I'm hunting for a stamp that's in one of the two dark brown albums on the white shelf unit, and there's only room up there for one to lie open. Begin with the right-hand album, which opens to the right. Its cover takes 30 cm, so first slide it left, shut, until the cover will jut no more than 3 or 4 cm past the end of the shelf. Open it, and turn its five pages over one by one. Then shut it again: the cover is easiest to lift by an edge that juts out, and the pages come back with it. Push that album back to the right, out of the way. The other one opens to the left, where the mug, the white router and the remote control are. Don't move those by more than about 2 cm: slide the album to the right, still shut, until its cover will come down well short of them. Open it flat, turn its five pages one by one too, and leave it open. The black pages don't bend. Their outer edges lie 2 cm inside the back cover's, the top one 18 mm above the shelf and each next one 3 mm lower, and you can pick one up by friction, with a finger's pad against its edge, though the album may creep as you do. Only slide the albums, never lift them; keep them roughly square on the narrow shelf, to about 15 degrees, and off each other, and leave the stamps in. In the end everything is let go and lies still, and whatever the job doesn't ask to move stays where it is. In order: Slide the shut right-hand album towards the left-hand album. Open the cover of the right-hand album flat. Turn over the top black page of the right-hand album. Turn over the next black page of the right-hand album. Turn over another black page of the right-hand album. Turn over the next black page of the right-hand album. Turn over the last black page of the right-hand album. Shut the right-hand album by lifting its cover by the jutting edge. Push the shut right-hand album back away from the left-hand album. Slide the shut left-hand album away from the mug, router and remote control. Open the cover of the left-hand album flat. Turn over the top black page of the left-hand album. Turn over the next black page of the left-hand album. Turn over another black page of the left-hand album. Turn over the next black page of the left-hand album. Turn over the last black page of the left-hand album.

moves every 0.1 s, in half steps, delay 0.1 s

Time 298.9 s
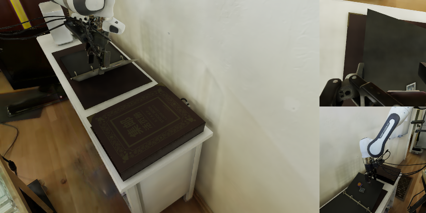C544 R431618429472595489436490576085e412469363

R467460519504494500500
R466462517504494500500
R466462517504494500500
R468466516503494501500
R466466517503494501500
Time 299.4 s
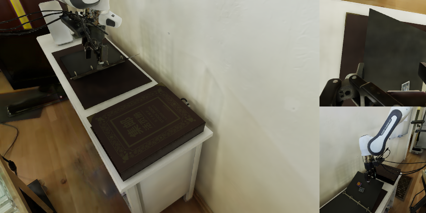C544 R429614431474596490434490574085e410466362

R465468519503494501500
R463466520503494501500
R462466523504492500500
R462466523504492500500
R461468521504492500500
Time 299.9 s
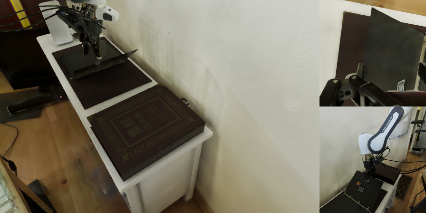C544 R427610434476597491432489572085e408464362

R466468517503494501500
R472468512502496499500
R477466508502496499500
R479464507504496498500
R480466504
